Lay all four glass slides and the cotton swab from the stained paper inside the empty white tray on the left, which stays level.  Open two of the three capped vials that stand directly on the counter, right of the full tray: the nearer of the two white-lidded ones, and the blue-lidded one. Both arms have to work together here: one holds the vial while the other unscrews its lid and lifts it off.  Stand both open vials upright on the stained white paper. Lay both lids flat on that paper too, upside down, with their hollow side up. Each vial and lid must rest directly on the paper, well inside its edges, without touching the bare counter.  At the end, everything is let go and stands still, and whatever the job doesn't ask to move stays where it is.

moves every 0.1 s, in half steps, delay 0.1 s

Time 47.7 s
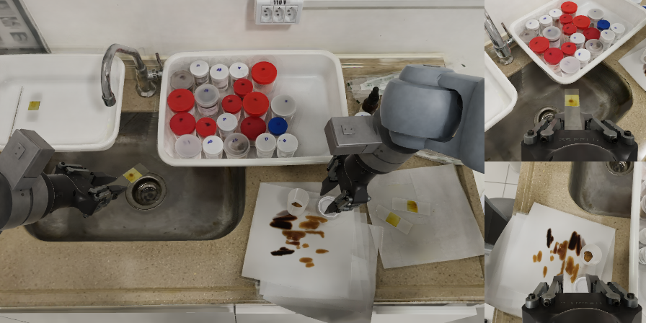C564 R536683317478597495487502599033e606561267 L446673323536583544577501436024e381558227

R554506504501510492500 L437506533504474496490
R556506504500510494500 L435506537504474496490
R554508504498510494500 L441506535504476496490
R554506504499510492500e501490486 L443506540504478498490
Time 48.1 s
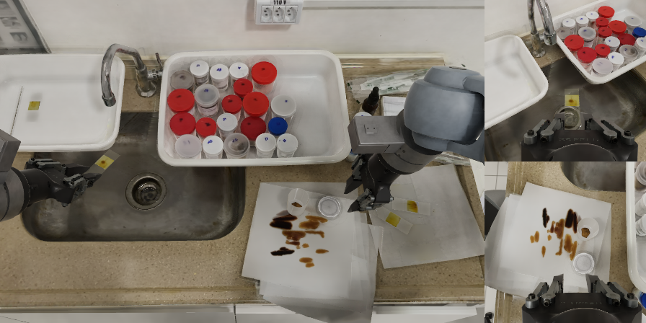C564 R547684318483599497494502600033e609560263 L434674330530580552587500451024e378561224

R557506509501512492500e501488486 L444508546504480498490
R557506509501512492500 L440512549504480498490
R538504505500508496500 L459508533504486500490
R540506507500508496500 L461508535504486500490
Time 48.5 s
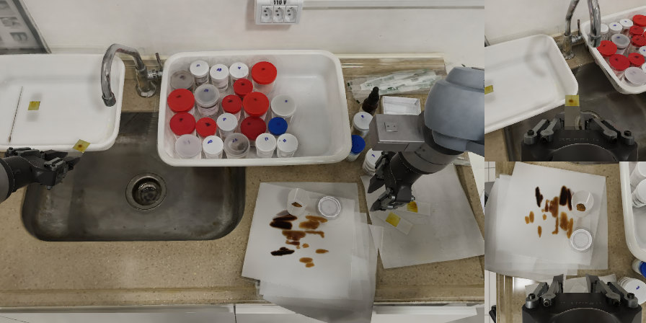C564 R557686319488599497501503600033e610559261 L423676338523578558593500463024e376564226

R550508508500510494500 L456510545504484498490
R559510509501512492500e497490492 L444512554504480498490
R540506505500508494500e490486495 L461508537502486500490
R536510505500506496500 L463508537502486500490
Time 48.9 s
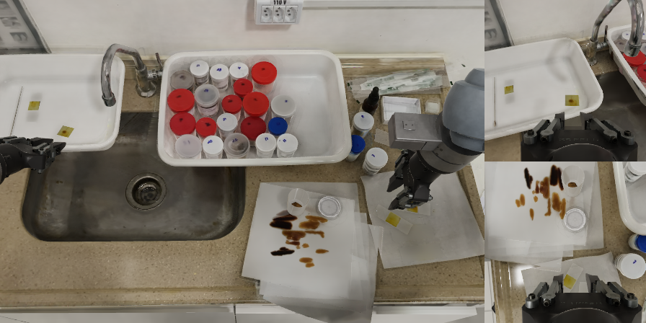C564 R567687320492600498508502600033e610559259 L414677347517577562596500474024e374568230

R542516507500508496500 L454510545504484498490e486528519
R554522508500510494500 L442512552506480498490e486534523
R538516505500508494500 L459510535504486500490
R536522503500508494500e491498507 L463510537502488500490
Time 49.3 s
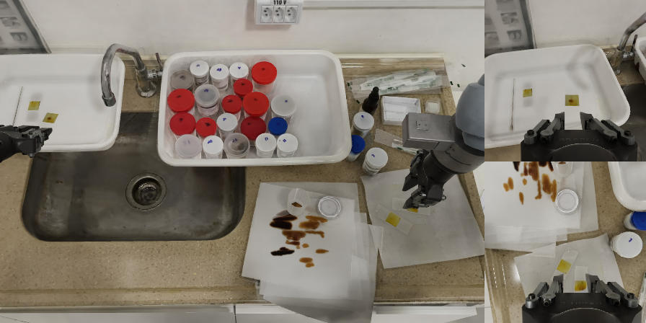C564 R575690322496600499513501599033e610559259 L405679355510575565599500484024e372572235

R542530505500508494500e491500513 L456514547502484498490
R552536504498510494500 L442516554504480500490
R532522503500506496500 L461510533502488502490
R520514502500504498500 L476516526502492502490
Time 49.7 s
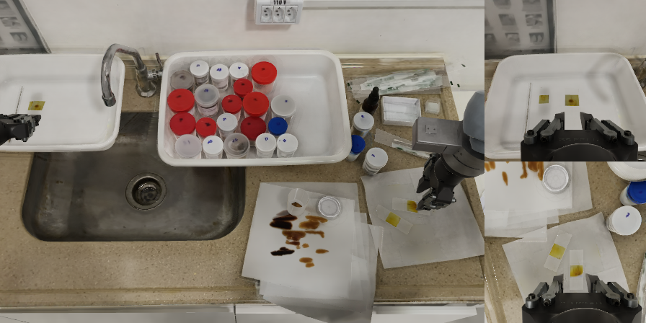C564 R583696323500600500519500598033e609560261 L397682363504574567600499495024e373575241

R518512501 L479522532502492500490e502518530
R514510499e487494509 L479536532500494500490
R506504498e483488509 L483540533
L491554533
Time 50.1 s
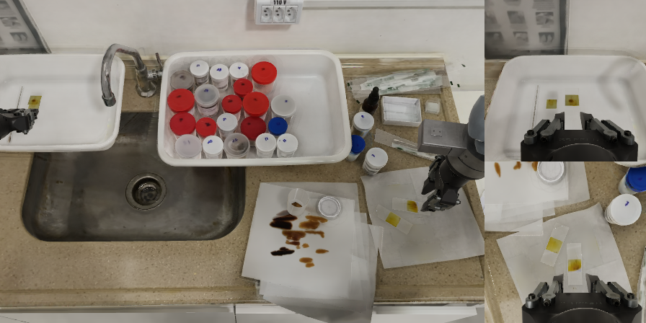C564 R586698323500600500520500598033e609560262 L394687369501573568600499499024e374578248

L495562538
L497566536
L496544526
Re488492505 L497532518
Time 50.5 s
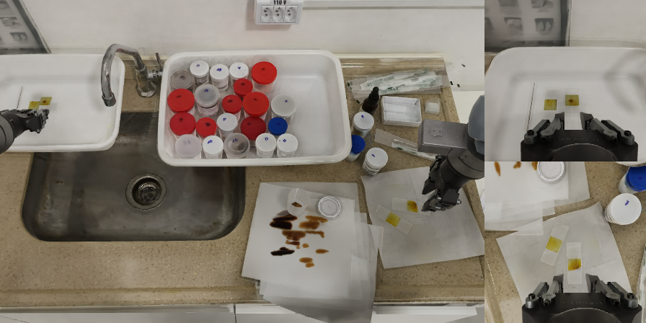C564 R586698323501600500520500598033e608559263 L393699376501573568600500499024e377582259

Re485490507 L496528520
L499526514
L497518508e499516510
L500506504502498500514e496510502
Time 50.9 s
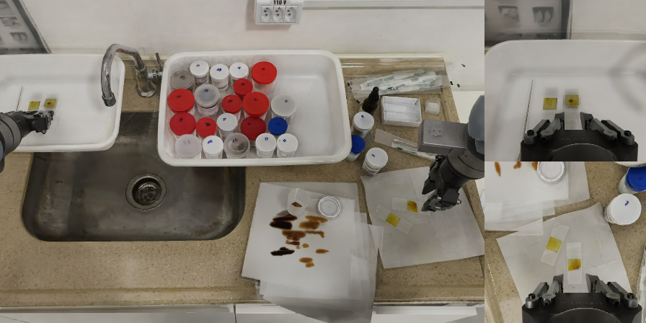C564 R586697323501600500520500598033e606558263 L393704379501573568600500499024e379585263

L498502502500498500511
L499484492500500500508
L501472488
L501468488
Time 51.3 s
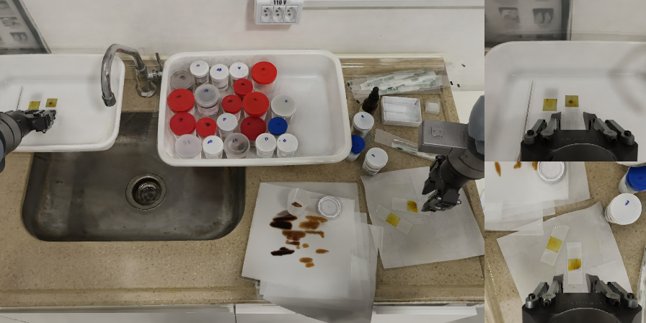C564 R586698323501600500520500598033e606558263 L393703379500573568600500500034e378585263

Re490494505 L501476488
Re488492505 L499482490
L501484492
L501488492
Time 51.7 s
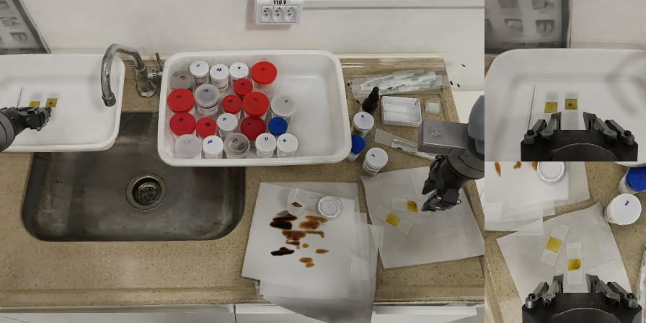C564 R586697323501600500520500598033e605557264 L393698377501573569600500500034e376583258

L500488494
L500490494
L498488494
L498492494
